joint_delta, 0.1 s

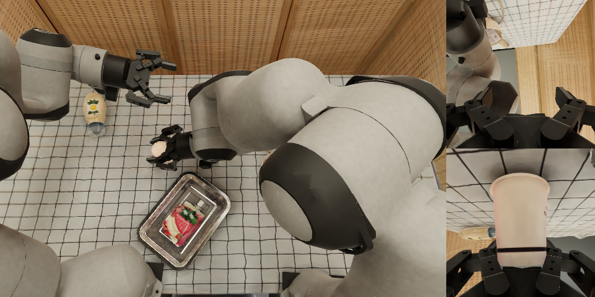R joints 30 27 11 -130 117 135 -24, 365 226 75, 0 88 -47, -100 0 0, 48. L joints 25 11 -8 -129 -66 91 -78, 478 160 260, -1 -97 -25, 100 -4 8, 85. Camera 62 5 866, 38 2 -93, 7 -100 1

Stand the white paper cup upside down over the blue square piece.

R500502500502501501499537 L500500500500500500500501
